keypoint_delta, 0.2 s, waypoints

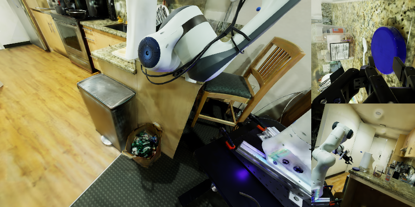R 157 241 565, 48 38 79, -18 92 -34, 35. Camera 310, 5 67 74, 100 -7 0

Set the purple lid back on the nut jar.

R480536502508495495509488503
